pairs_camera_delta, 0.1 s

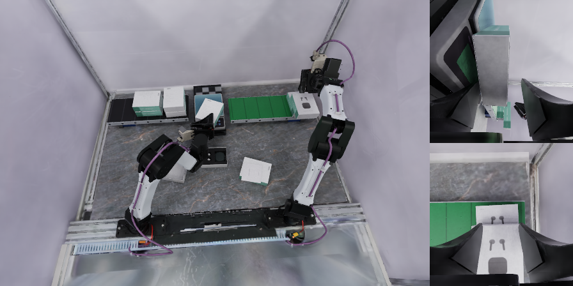R 429 -264 1048, -4 -38 92, 100 -6 1, 58. L -22 -108 1058, 0 -84 54, -2 -54 -84, 64. Camera 968, -2 -50 -87

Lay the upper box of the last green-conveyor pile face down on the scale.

R: position x=-1 y=-1 z=-2 rotation rx=-0.1 ry=-0.1 rz=-0.1 grip=+1 | L: position x=+0 y=+0 z=+0 grip=+1
